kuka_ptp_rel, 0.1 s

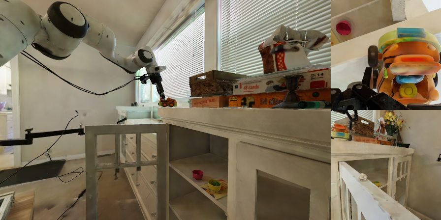R joints 42 38 -32 -64 2 111 52, 749 224 440, 29 -19 -94, 56 83 0, 88. Camera 192 -462 394, 64 77 -3, 77 -64 0

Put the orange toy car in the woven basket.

PTP_REL {A1 -0.03, A2 0.07, A3 0.01, A4 -0.13, A5 0.03, A6 0.19, A7 -0.01}
GRIP(87.8)
